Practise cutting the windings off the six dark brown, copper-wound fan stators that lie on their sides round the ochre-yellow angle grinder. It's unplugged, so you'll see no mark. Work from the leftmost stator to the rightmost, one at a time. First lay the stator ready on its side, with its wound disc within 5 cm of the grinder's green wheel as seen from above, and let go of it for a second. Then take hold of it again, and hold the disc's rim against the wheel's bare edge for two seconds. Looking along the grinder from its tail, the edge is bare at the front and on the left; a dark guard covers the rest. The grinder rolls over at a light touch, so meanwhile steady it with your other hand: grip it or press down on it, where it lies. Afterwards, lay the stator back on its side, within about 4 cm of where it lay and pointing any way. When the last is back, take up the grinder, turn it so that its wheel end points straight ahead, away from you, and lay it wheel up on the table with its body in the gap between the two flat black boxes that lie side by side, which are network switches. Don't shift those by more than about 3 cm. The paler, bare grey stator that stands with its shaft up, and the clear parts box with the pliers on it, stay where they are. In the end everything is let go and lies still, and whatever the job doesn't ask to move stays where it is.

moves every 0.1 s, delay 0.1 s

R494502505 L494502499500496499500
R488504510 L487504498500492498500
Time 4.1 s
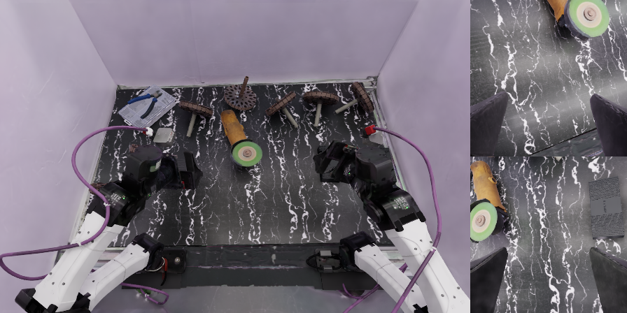C560 R561680355488546588593536494086 L459680348536556574593472476087

R475508523 L474509497499483496500
R465508535 L462512496499474494500
R454508548500500500500 L452512495499464492490
R447505556498497500500 L447514495498459491490
R442500560493492500500 L445516495497455490486
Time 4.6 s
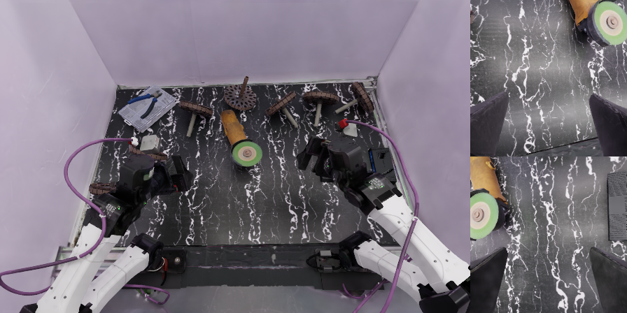C560 R550690362486556582595530495086 L450684346523556580594467496081

R436488563491486501500 L442518496497453490493
R431483561489480503500 L442520494497452490490
R430489556485476501500 L441519493498452489494
R434505548480473498500 L439518492498452489495
R439516542477473495500 L437518491498452489500
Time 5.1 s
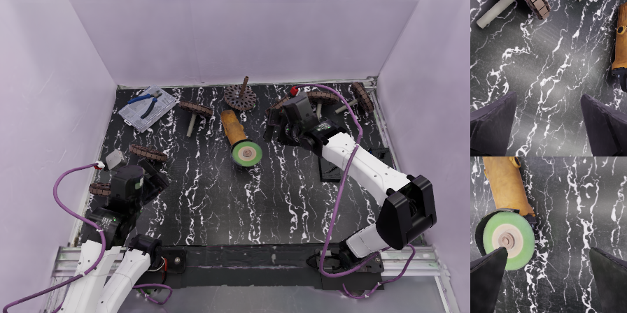C560 R525694387476572565596527506086 L430690344485558580578457546067

R446529532476474494500 L437519489498454490500
R452537524477475494500 L438520489499457490500
R465539509480479495500 L445520491499463490500
R475537499484483496500 L452517495501469491500
R486526490488487497500 L465511501502479493500
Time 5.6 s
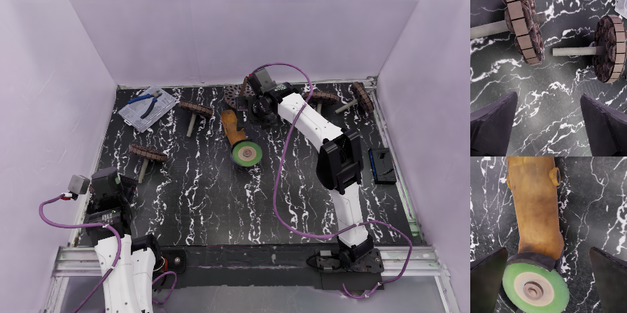C560 R505709404468587537594525523086 L405699338449566555532455583066

R489513491493490499500 L474505505504486496500
R491499493498493501500 L485500507505493498500
R492493496500494501500 L492497507505497500500
R494491497501495501500 L496496506504498500500
R495491498501496501500 L497497504504499500500
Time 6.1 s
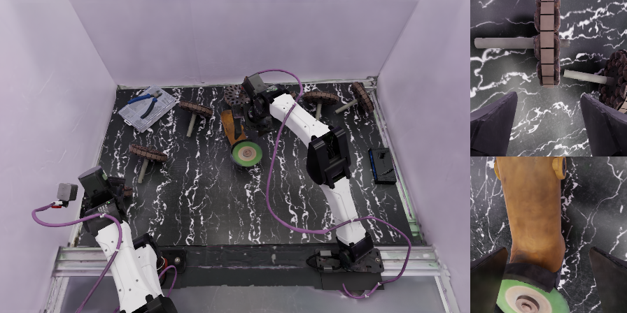C560 R503717402468591526593525526086 L397702338444569547516454587066

R495492498501496501500 L497497504503499500500
R495492498501497502500 L497497503503499500500
R495493498501497501500 L498497503
R496495499 L498498502
R498496500
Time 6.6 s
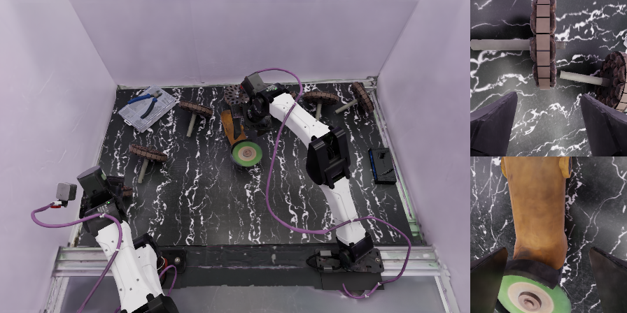C560 R502716401467591526592526529086 L397701339444568548516452586066

R499498501
R501502500
R502503500
R501503500
R501502500
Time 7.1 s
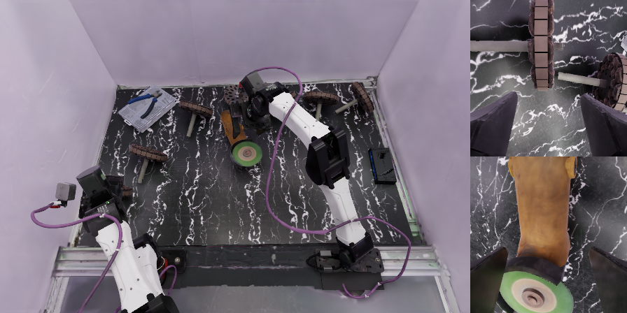C560 R501714401466591526592526530086 L396701339444567549516451586066

R501502500
R501502500
R501502500
R501502500
R501502500
R501502500
R501502500
R501502500
R501502500
R501502500
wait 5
R494506504 L493507502
R488514507500499501500 L485512505
R482525511 L475520511
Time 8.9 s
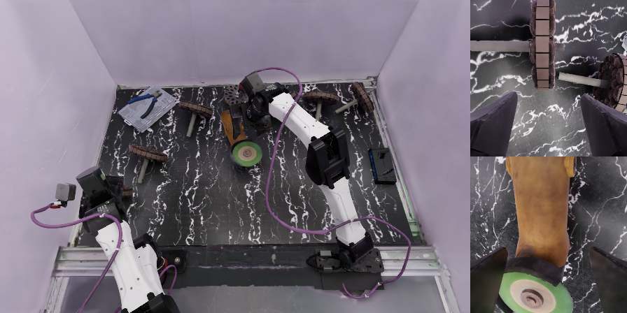C560 R501716401467591525592525530086 L396702339444568547514451586066

R477532514 L470522519501504502500
R475528515503498502500 L471520525503506504500
R475521516505499503500 L472516529504506505500
R480511516505500503500 L478505527506506507500
R484503516506500503500 L481499524506505507500
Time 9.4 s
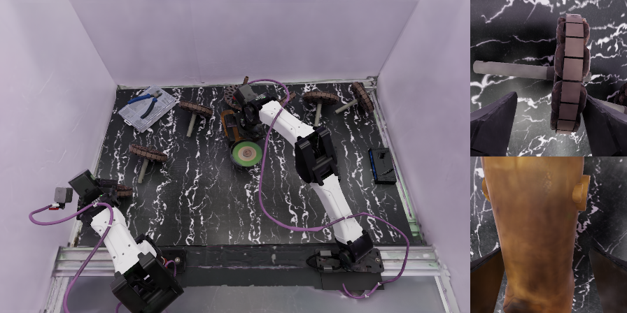C560 R496732403468593520592525531086 L387716342447574542509456589066

R488495514506501503500 L486491517506504507500
R491495509504501502500 L490490512505503506500
R493495507503501502500 L494492507503502505500
R493495506503501502500 L496492505503502504500
R493495505 L497494504502502503500
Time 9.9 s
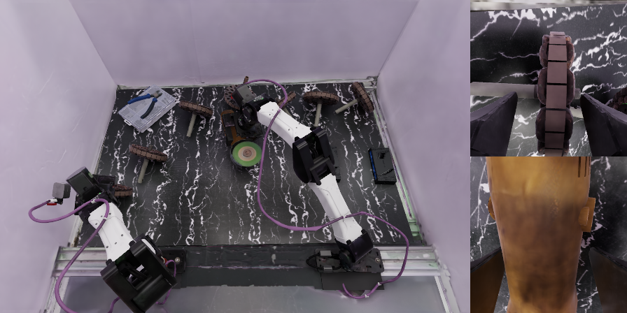C560 R494733405466591522591526532086 L383716346446570546512453587066

R493496505 L498495504501502503500
R495496504 L498495503501502503500
R496496503 L499496502
R498496502 L500497502
R499496502 L500498501
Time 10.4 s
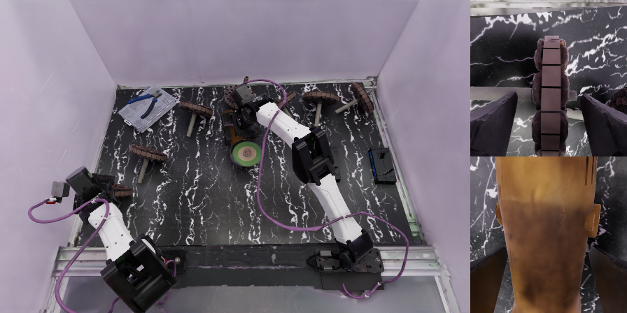C560 R493733406465590524591527532086 L382715347445569547515452587066

R500497501
R500497501
R500497500
R501498500
hold
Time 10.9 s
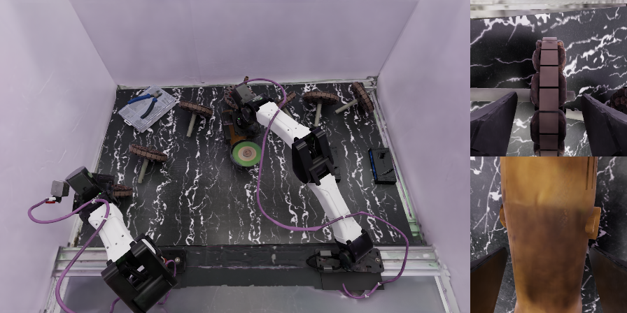C560 R492732407465590525591527532086 L382715347444568548515452586066

hold
R501499499499499499460 L501500500500500500460
R501500499499499499460 L501500500500500500460
R501500499499499499460 L500500500500500500460
R501500499499500500460 L500501499500500499471
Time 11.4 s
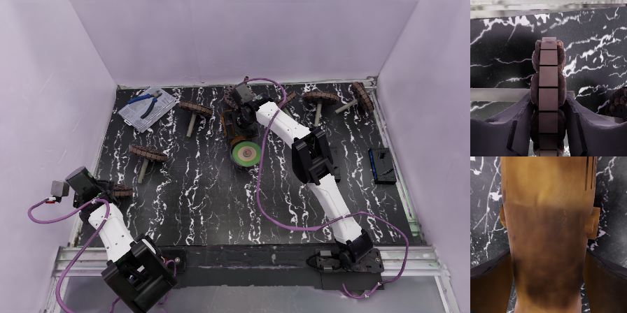C560 R492732407465590525591526532065 L382715347444568548516452586029

R501500499499500500460 L500501499500500499472
R501500499499500500460 L501501500500500499472
R501502499 L494481511507500504490
R501504499 L487462521514500509490
R501504499 L481439529522500515490
R501504499 L475416537530500520490
R501504499 L473393537534499522490
R501504499 L472370538538498525490
R501504499 L485358539539498523490
R501504499 L499346541540498521490
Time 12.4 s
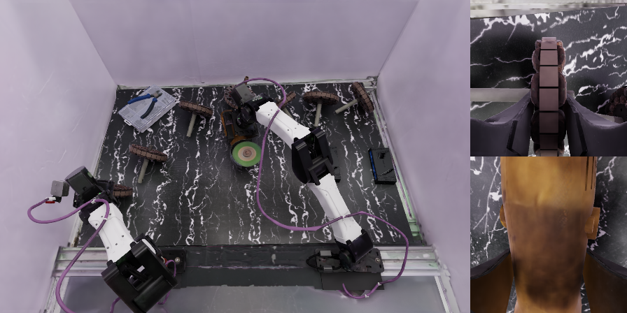C560 R492732407465590525591526532065 L383714347445569547515453587029

R501504499 L522341547543505520490
R501504499 L540340551547511518490
R501504499 L553352544549515514490
R501504499 L561366534548516509490
R501504499 L562382521546513502490
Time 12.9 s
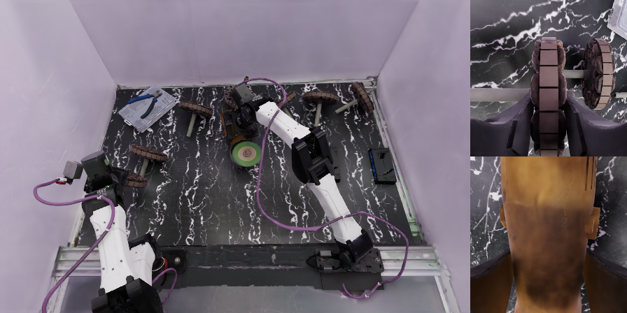C560 R492732407465590525591526532065 L402699352455566560535451580029

R501504499 L561392513544509496490
R501504499 L562398513543505490490
R501504499 L565400516543501483490
R501504499 L572401523542499478490
R501504499 L579403528541496472490
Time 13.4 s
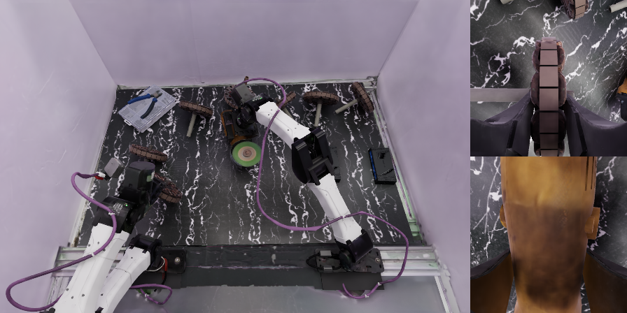C560 R492732407465590525591526532065 L430700345477568569560455566029

R501504499 L585404534538494468490
R501504499 L592405537536492464490
R501504499 L594404540535491461490
R501504499 L599401542534491460490
R501504499 L601400546534490458490
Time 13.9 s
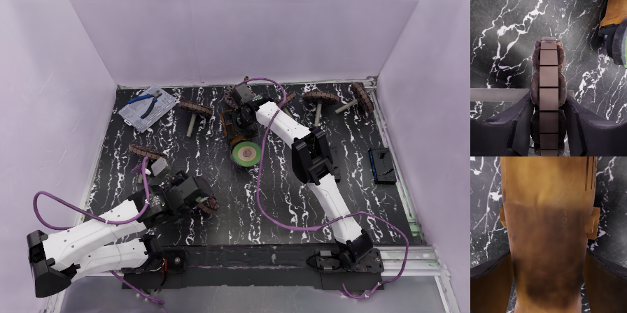C560 R492732407465590525591526532065 L461700340496570572576455547029

R501504499 L603398548533490458490
R501504499 L600400550532486458490
R501504499 L595402550531484460490
R501504499 L586405550530482460490
R501504499 L579407549530482460490
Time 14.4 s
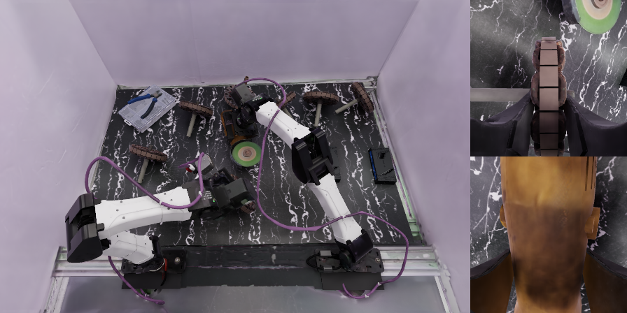C560 R492732407465590525591526532065 L491702342506569572578452540029

R501504499 L562418546529482461490
R501504499 L549428543528482463490
R500504499 L535433540528482464490
R501504499 L527437539528482466490
R500504499 L524438538528482466490
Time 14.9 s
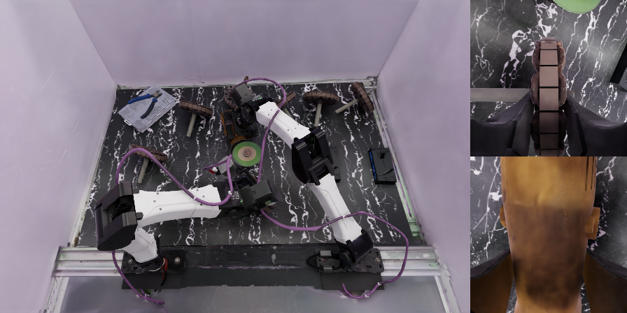C560 R492732407465590525591526532065 L507709345508568573576449540029

R501504499 L523438537527483468490
R501504499 L525438538527483468490
R501504499 L529437539527483466490
R501504499 L524450535523485472490
R500504499 L519468529518488479490
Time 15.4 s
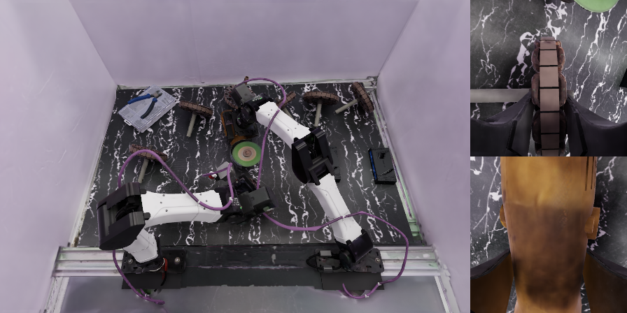C560 R492732407465590525591526532065 L506715345507566575577448538030

R501504499 L510479521511491488490
R501504499 L501490515505493496490
R501504499 L497495510501495501540
R500504499 L492500506497496506540
R501504499 L493500506497496506540
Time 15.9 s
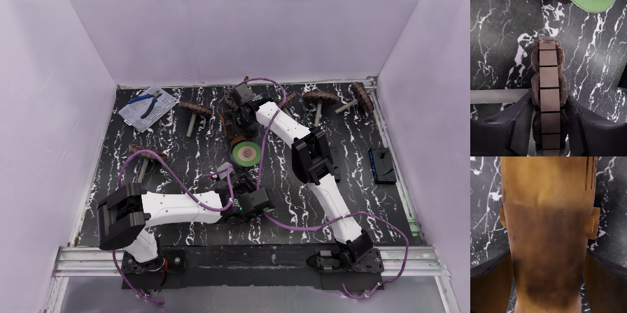C560 R492732407465590525591526532065 L506715345507565576577448538031

R501504499 L493500504497497506512
R501504499 L492501503498498505507
R500504499 L492500503499498504500
R500504499 L493499504500497504500
R501504499 L494499504500497504500
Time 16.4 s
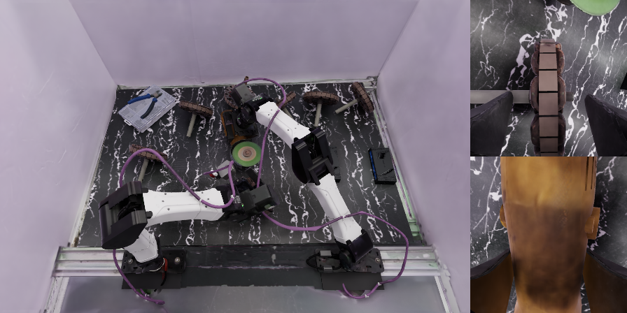C560 R492732407465590525591526532065 L505715346505567574577450540076

R501504499 L495499504501498503500
R501504499 L496499504501498502500
R501504499 L496500503
R501504499 L497499502
R501504499 L499499502
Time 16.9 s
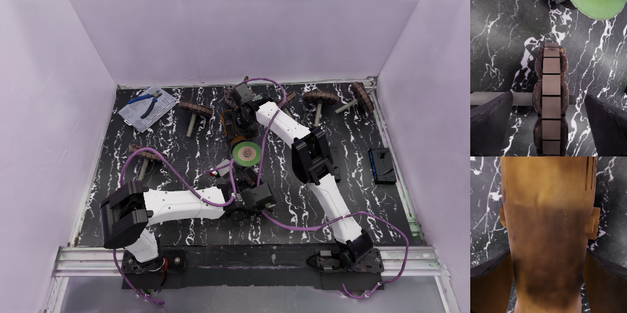C560 R492732407465590525591526532065 L504715346503568573578453541076

R501504499 L500499502
R501504499 L501499502
R501504499 L501499501
R500504499 L501499501
R500504499 L501499501
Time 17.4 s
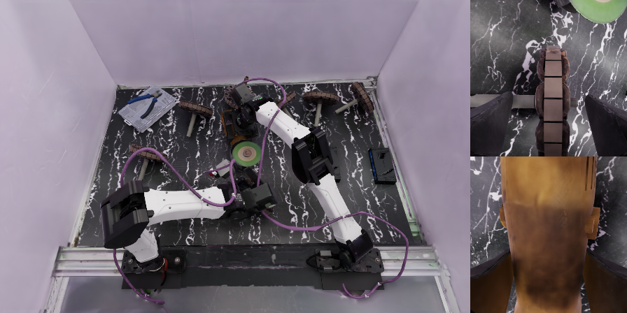C560 R492732407465590525591526532065 L504715347501568574578453541076

R501504499 L502499500
R501504499 L502499500
R501504499 L502499500
R501504499 L502499500
R501504499
R501504499
R500504499 L506500496500501499480
R501504499 L511502493500502500479
R501504499 L510502493500502500473
R501504499 L507502494500501500487
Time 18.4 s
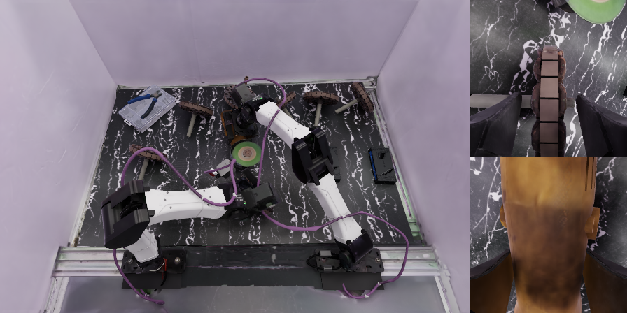C560 R492732407465590525591526532065 L505715347502567574578452541055

R500504499 L502501496500501500492
R500504499 L500500497
R501504499 L500500498
R501504499 L500500497
R501504499 L500500498500500500460
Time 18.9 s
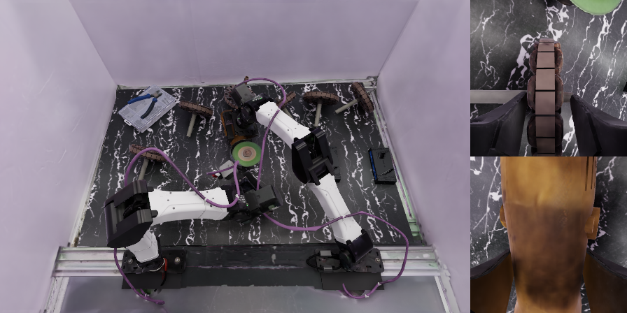C560 R492732407465590525591526532065 L506715346503567574578452541045

R501504499 L499500499500500500460
R501504499 L499501499500500500467
R501504499 L500500499500500500472
R501504499 L500500499500500500472
R501504499 L500500499500500500472
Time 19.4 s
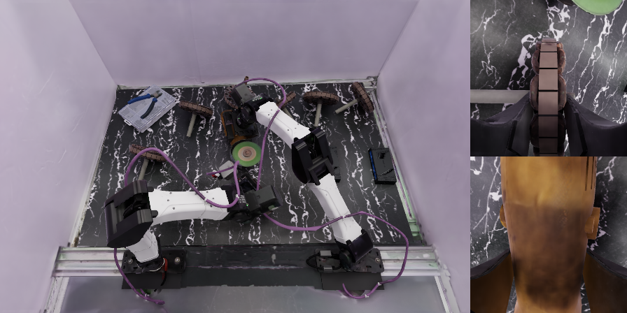C560 R492732407465590525591526532065 L506715346502567574578453541029

R501504499 L515465513510496486490
R501504499 L529430527520491472490
R501504499 L529432527519492473490
R501504499 L528433526519492473490
R500504499 L528434526519492473490
R500504499 L528434526519492473490
R500504499 L539442527512496482490
R501504499 L550450529504500491490
R501504499 L549451529504499491490
R501504499 L544453525506499485490
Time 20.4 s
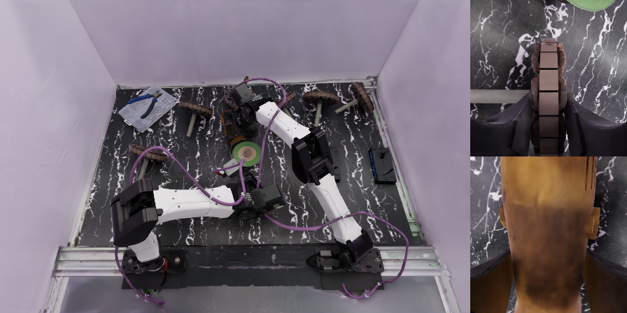C560 R492732407465590525591526532065 L508715346500568573581457540029

R501504499 L530456520509497481490
R501504499 L519455518510497483490
R501504499 L517454519511496484490
R501504499 L518454520511496483490
R501504499 L514456524510496484490
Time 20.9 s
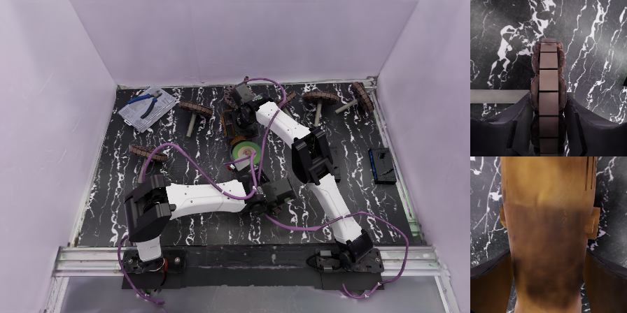C560 R492732407465590525591526532065 L514714347501571570582460540029

R501504499 L511458528510496485490
R501504499 L508461530510496486490
R501504499 L506464530509497487490
R500504499 L505465529509498487490
R501504499 L505466528509499487490
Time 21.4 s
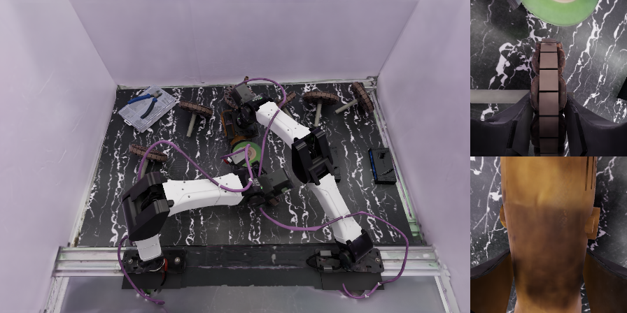C560 R492732407465590525591526532065 L512713354499570571581459542029

R500504499 L503469526510498489490
R501504498 L500472525511497491490
R501504498 L500473525511495490490
R501504498 L501472525511494489490
R501504499 L503475522510495488490
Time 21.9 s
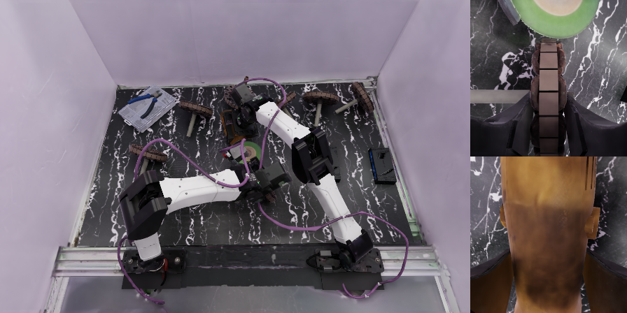C560 R492732407465590525591526532065 L511712356499571570583462540029

R501504498 L504477519509495489490
R501504498 L504477519509495489490
R501504498 L503477519509495488490
R501504499 L503477519509495488490
R501504499 L503477519509495488490
R501504498 L503477519510495489490
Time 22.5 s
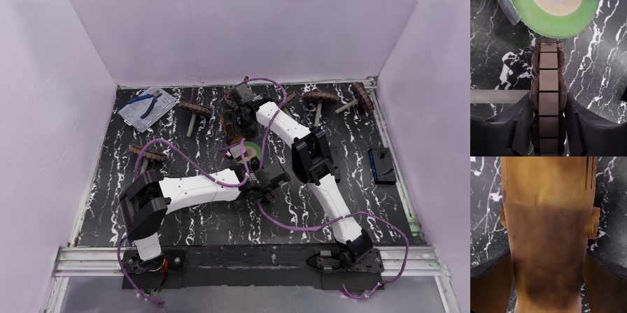C560 R492732407465590526591526532065 L511712356499571570583462540029

R501504499 L503477519510495489490
R501504498 L504478519509495489490
R501504499 L504478518509495490490
R501504498 L504478518509495491490
R501504499 L504479518510495491490
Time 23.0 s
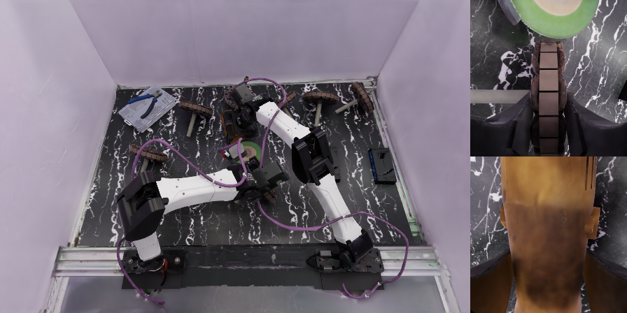C560 R492732407465590526591526532065 L511712356501572570583460540029

R501504498 L504479518510495491490
R501504499 L504479518510495492490
R501504499 L504479518509495492490
R501504499 L504479518509495492490
R501503498 L504479518509495492490
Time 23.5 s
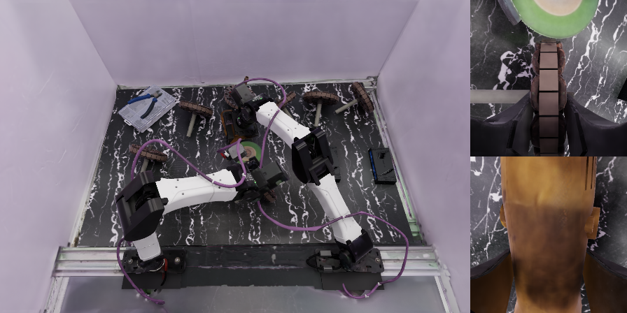C560 R492732407465590526591526532065 L511712356502572570582459540029

R501504498 L504479518509495492490
R501504499 L504479518509495492490
R501504499 L504479518509495492490
R501504499 L504479518509495492490
R501504498 L504479518509495492490
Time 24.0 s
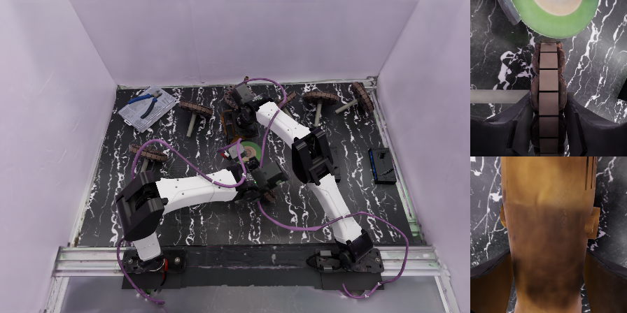C560 R492732407465590526591526532065 L511712356502572570582459540029

R501504499 L504479518509495492490
R501504499 L504479518509495492490
R501504499 L504479518509495492490
R501504498 L504479518509495492490
R501504499 L504479518509495492490
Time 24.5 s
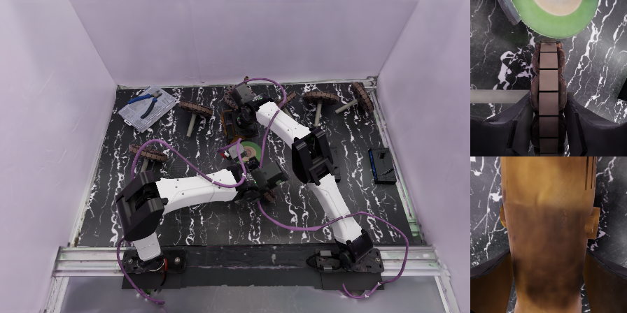C560 R492732407465590526591526532065 L511712356502572570582459540029

R501504499 L504479518509495492490
R502504499 L504479518509495492490
R501504498 L504479518509495492490
R501504498 L504479518509495492490
R501504498 L504479519509494492490
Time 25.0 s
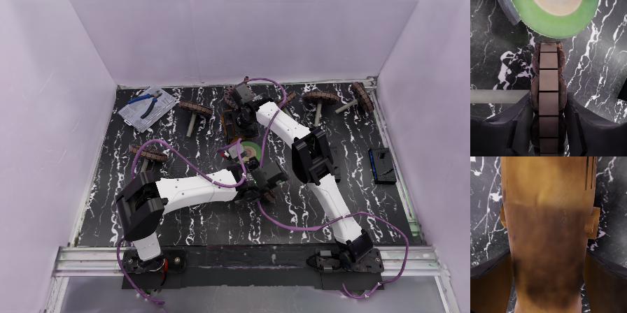C560 R492732407465590526591526532065 L511712356502572570582459540029

R501504499 L504479518509495492490
R501504499 L504478518509495492490
R501504498 L514483497503499492490
R501504498 L524487476497503491490
R501504498 L513481463497502493490
R501504499 L501475451498502496490
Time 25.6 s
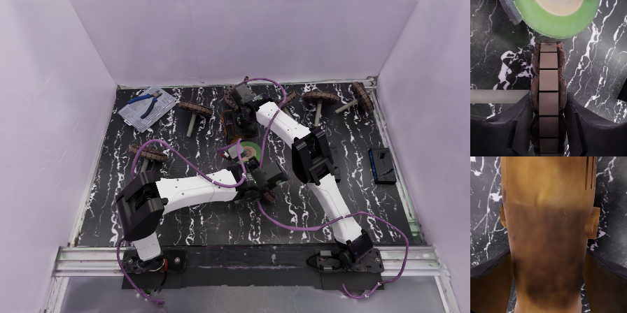C560 R492732407465590526591526532065 L510712355501572569582460541029

R502504499 L479472453498503496490
R502504499 L459473463499503495490
R501504498 L437481479499497497490
R501504498 L420495490499492502490
R501504498 L419507494497489506490
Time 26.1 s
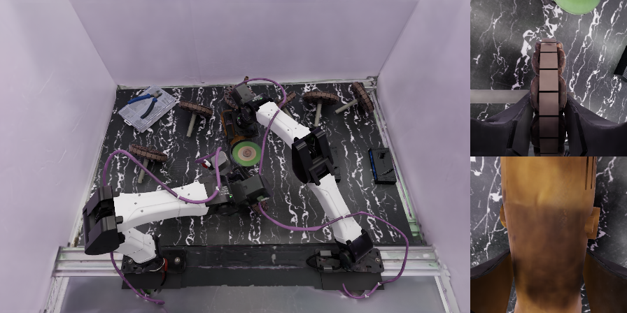C560 R492732407465590526591526532065 L498700342508572569580454539029

R501504498 L424514493496489507490
R501504498 L432513493496490505490
R501504498 L439510495496491502490
R502504499 L447507500497492498490
R501504499 L453507503496493496490
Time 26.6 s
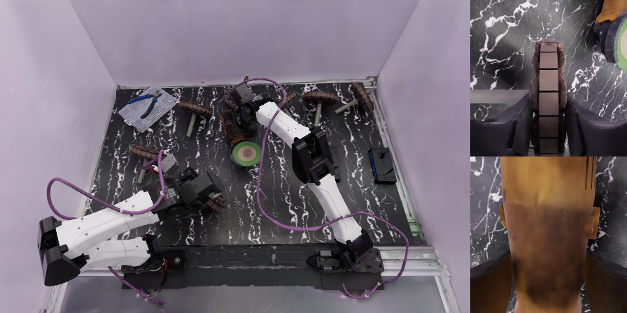C560 R492732407465590526591526532065 L464699342493571570573456553029

R501504499 L460504510498494493490
R501504498 L468502516499496491490
R501504498 L470495526503496490490
R501504498 L472487537509496488490
R501504498 L468479547514495489490
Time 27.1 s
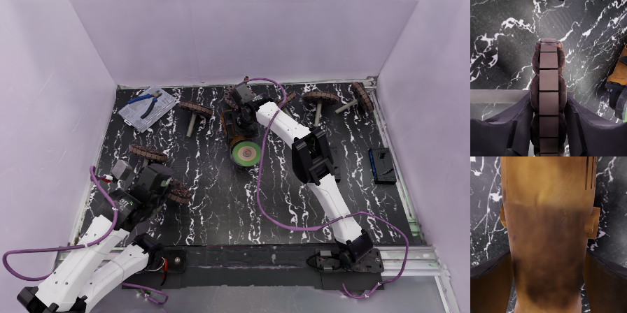C560 R492732407465590526591526532065 L435697343476569568554452569029

R502504499 L464471556519495490490
R501504499 L457468560520495493490
R501504499 L449467563522495495490
R501504498 L445471563522496498490
R501504498 L441473562523497500490
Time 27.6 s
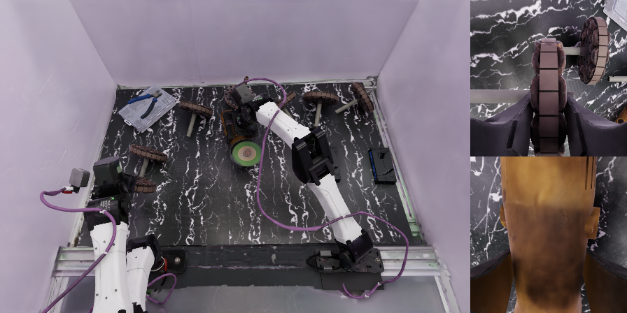C560 R492732407465590526591526532065 L405696345452567556525449583029

R501504499 L448482559524498501490
R501504498 L454490557525498501490
R501504499 L475501555524504501490
R501504498 L491508553522509501490
R501504499 L502507552522513500490
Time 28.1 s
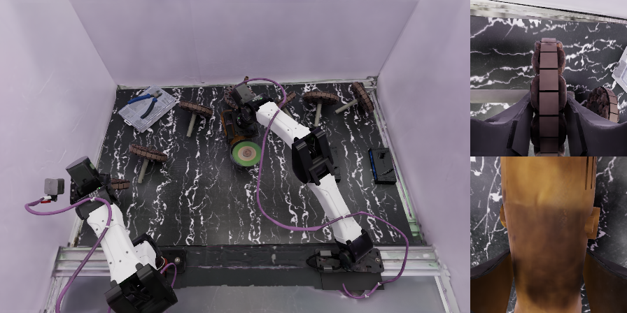C560 R492732407465590526591526532065 L385701345438565543505449586029

R501504498 L506503551522514500490
R502504499 L506494552523514501490
R501504498 L504486555525514502490
R501504499 L503484556526514502490
R501504498 L503488556526514502490
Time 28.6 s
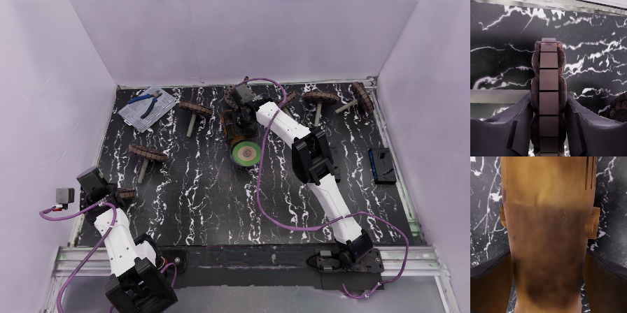C560 R492732407465590526591526532065 L385715343438568540503451587029

R501504499 L513508544517515496490
R501504499 L523529531508515489490
R501504499 L536543514496516481490
R501504498 L548557498486517474490
R501504498 L555562488480518469540
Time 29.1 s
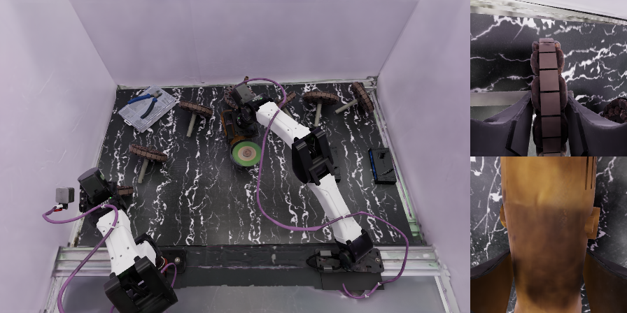C560 R492732407465590526591526532065 L384715345435563543505447585030

R501504499 L561567478474518465540
R502504499 L563564478474518466540
R501504499 L563562476475517467511
R501504498 L565555475476517469507
R501504498 L565547474478516471500
